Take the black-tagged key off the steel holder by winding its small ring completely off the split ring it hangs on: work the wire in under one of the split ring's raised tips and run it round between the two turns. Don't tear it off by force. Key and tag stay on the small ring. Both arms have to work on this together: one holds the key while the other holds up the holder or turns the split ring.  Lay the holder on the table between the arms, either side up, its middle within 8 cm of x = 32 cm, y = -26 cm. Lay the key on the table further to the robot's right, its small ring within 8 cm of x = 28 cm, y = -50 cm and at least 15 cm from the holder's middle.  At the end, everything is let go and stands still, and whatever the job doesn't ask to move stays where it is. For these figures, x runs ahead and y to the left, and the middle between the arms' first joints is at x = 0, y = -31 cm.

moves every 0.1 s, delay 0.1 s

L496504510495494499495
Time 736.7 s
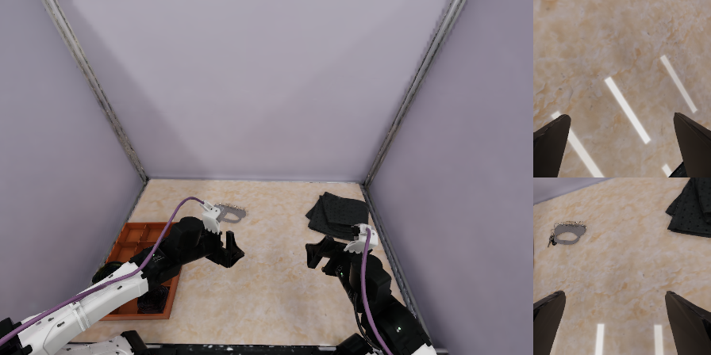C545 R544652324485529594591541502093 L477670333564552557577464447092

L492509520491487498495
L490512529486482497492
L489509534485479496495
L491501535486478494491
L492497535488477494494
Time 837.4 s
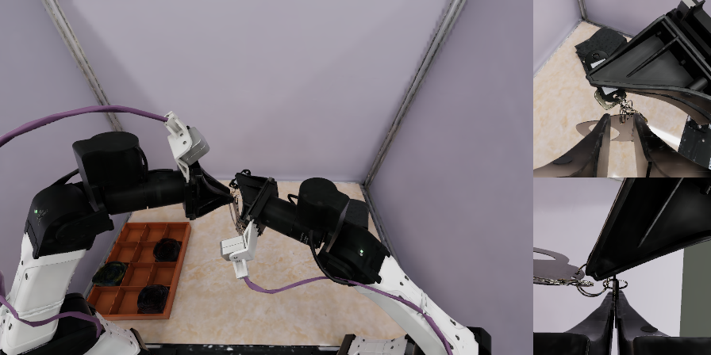C545 R486586327412502548487403481004 L485590321589522540542499409019

hold
hold
hold
hold
hold
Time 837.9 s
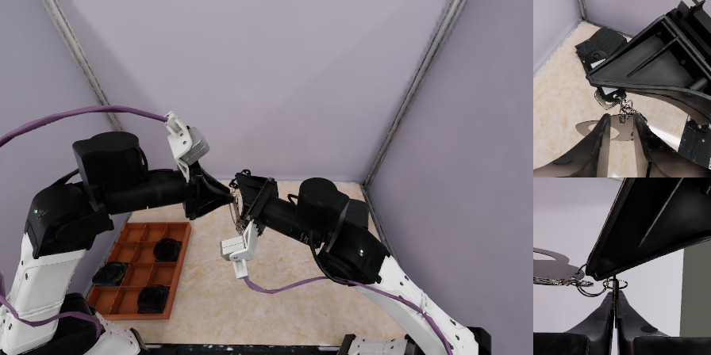C545 R486586327412502548487403481004 L485590321589522540542499409019

hold
hold
hold
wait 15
L499500499500500500495
L499500498500500499495
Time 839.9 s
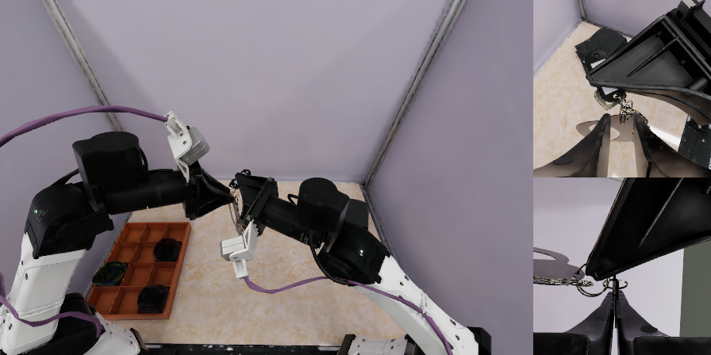C545 R486586327412502548487403481004 L485590321589523540542499409018

L498500497500500499491
L498498496501500499494
L499494497502500498494
L500493499
L501495500
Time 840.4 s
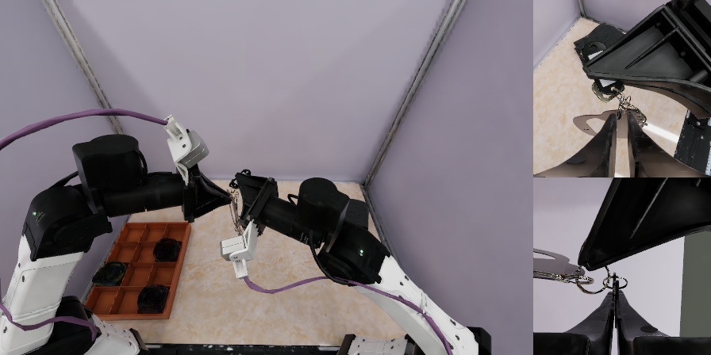C545 R486586327412502548487403481004 L484591320589524540542498409007

L501495500
L501495500
L501495500
L501495500501500499494
L501495500501500499494
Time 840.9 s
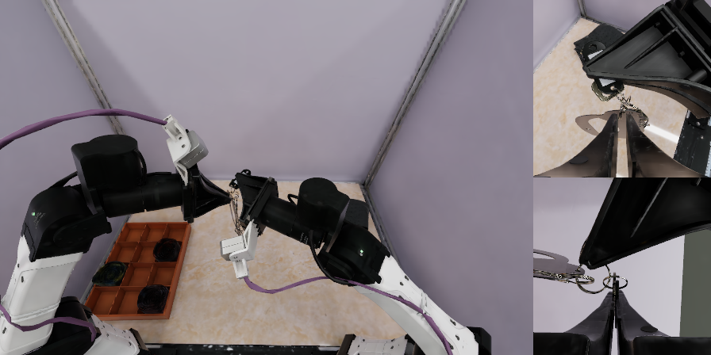C545 R486586327412502548487403481004 L484591320589524540542498409002

L501495500
L501496500
L501496500
L501498500
hold
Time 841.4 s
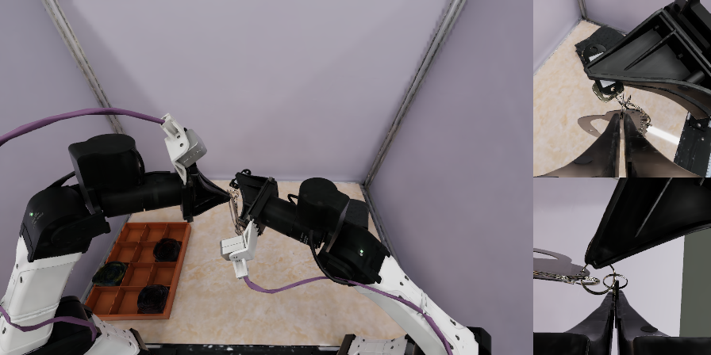C545 R486586327412502548487403481004 L484590320589522540542499409002

hold
hold
hold
hold
hold
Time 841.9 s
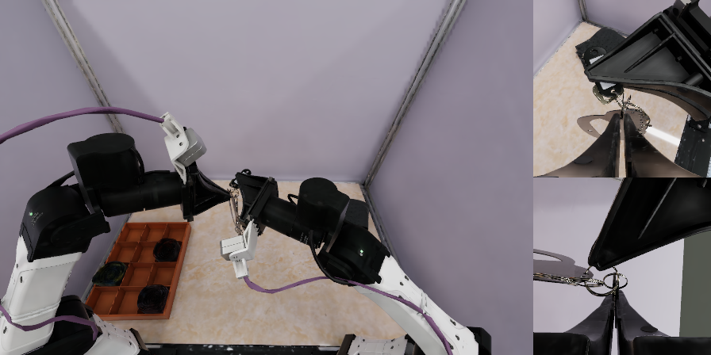C545 R486586327412502548487403481004 L484590320589522540542499409002

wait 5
R495501502500491500497
R490501505500483500497
R488501506500476500497
R485500505500473500497
R487499501500476501497 L500498498501501499499
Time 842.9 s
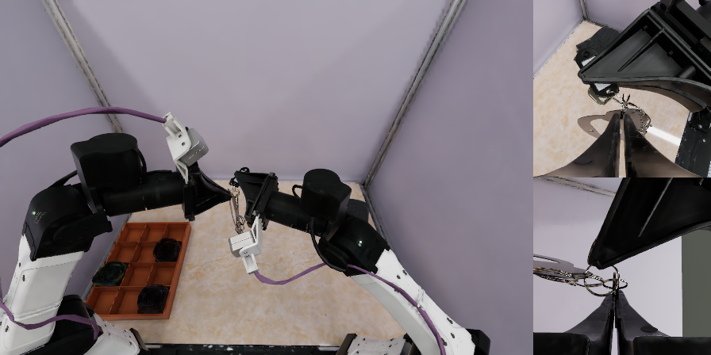C545 R485586329405502532491402480004 L484590321588523542543499410002

R491498499501480501497 L500495497501501497499
R494498499501484501497 L502494495502502495499
R495497500501486501497 L502493496504502492499
R496497500501486501497 L501491495505502488498
R497496501502487501497 L500488494507502485499
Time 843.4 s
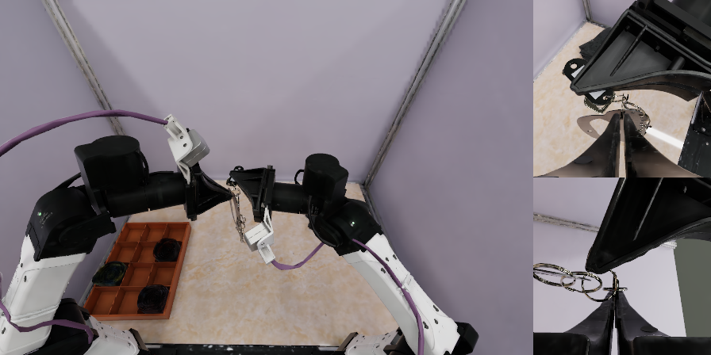C545 R483587329401502511496402480004 L485591322588520543544499410002

R499496502502491501497 L500485494509503481499
R500496503502495501497 L500484495510503479499
R500497504502498501497 L500484496511503476499
R501496506 L500483496513503474499
R501497507502500501497 L499483497514503472499
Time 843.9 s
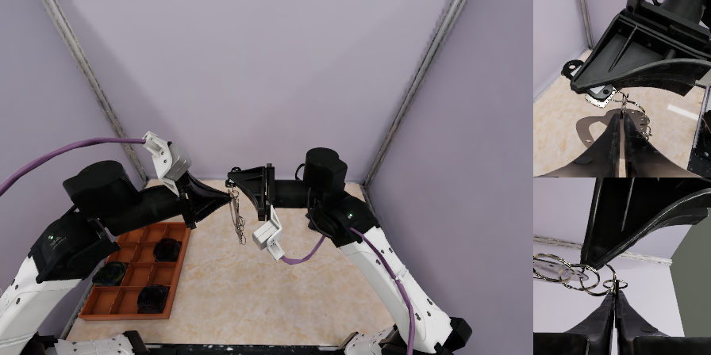C545 R483587328400502501498402480004 L484592321590498544544499410002

R501497508 L498482497515502471499
R501497508 L497482496516502470499
R501498506502500500497 L496484495516502470499
R501498506 L495485494516502470499
R502499505 L494486492516503470499
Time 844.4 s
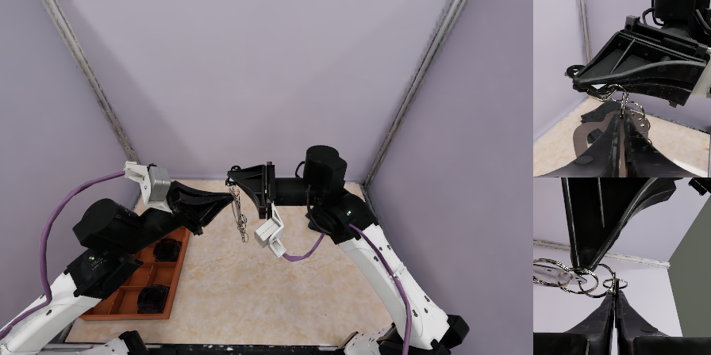C545 R483586328400501499499402479004 L484592322584467542544499410002

R502501504 L495489491515503471499
R502502502 L495492490514503472499
R502503501 L496493490514503473499
R502503501 L497495490513503475499
R501503501 L497496490512503477499
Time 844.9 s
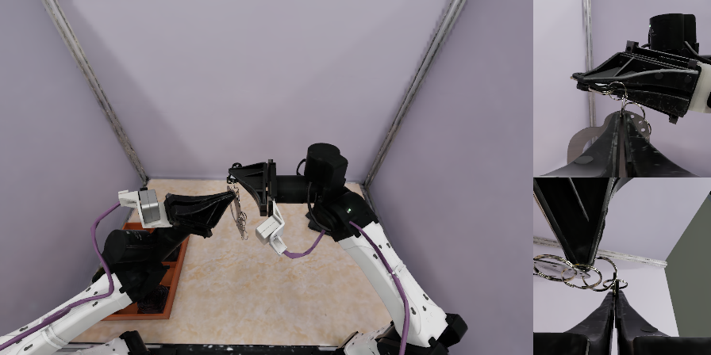C545 R483586330400501500499403478004 L484591322569437535545499410002

R501503500 L497497490511503479499
R501503500 L497499490509503482499
R502503500 L497501490508503485499
R502504500 L498502490506503489499
R502504500 L499503491505503492499
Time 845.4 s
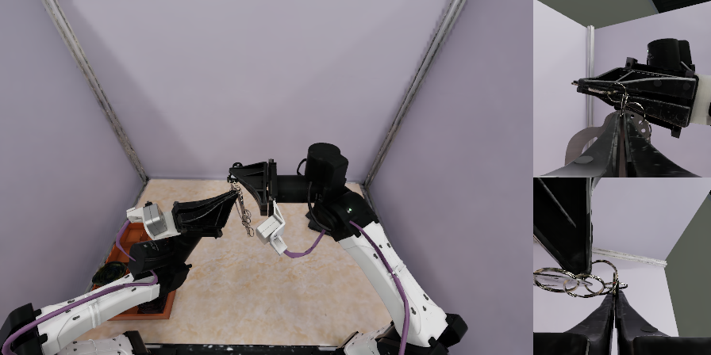C545 R484586330400501500499403477004 L484591323553420527545499411002

R501504500 L500504492503503495499
R501504500 L501504492502503498499
R501505500 L501505492501503499499
R501505500 L502505493500503500499
R501505500 L502505493500503500499
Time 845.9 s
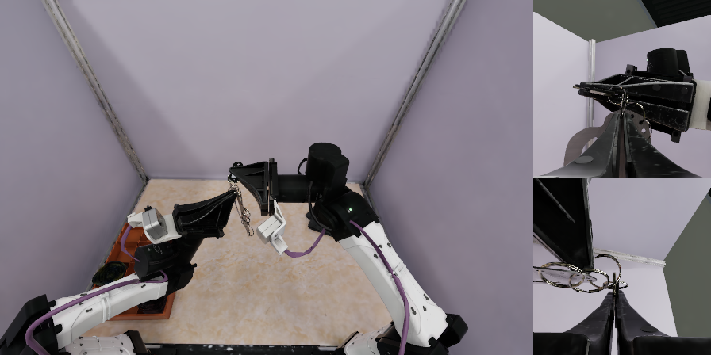C545 R484585330400500500500403477004 L484591322549416525545499411002

R501505501 L503505494500503501499
R500505502 L503505495500503502499
R500504503 L503503496500503502499
R501502503 L503502496
R501501502 L503501497
